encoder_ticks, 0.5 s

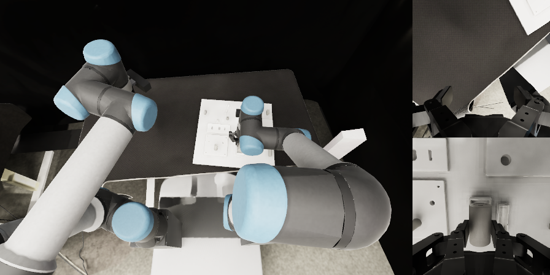R joints -187 -97 143 -136 -90 1, 336 -159 74, 0 0 -100, -14 -99 0, 30. L joints -204 -116 116 -88 -89 18, 331 257 312, -2 3 -100, -67 -74 -1, 85. Camera -96 3 949, 47 0 -88, -4 -100 -2
-79,949,3673,498,1020,2059,30,-268,734,3368,1041,1038,2256,85

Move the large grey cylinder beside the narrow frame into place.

-80,970,3675,488,1023,2046,0,-268,734,3368,1041,1038,2256,85
